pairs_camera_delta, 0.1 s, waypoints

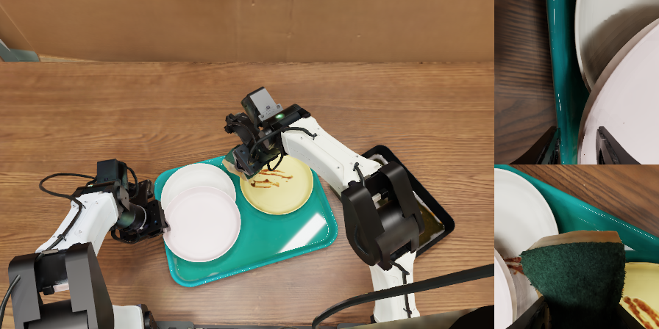R -7 -5 918, -39 30 87, 71 -51 49, 37. L -199 149 891, 33 34 88, 91 -37 -20, 26. Camera 915, -1 -44 -90

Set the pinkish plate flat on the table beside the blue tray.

R: position x=+0 y=-1 z=+0 rotation rx=+0.1 ry=+0.1 rz=+0.0 grip=-5 | L: position x=-6 y=-3 z=+0 rotation rx=+0.5 ry=-0.5 rz=-0.1 grip=+1
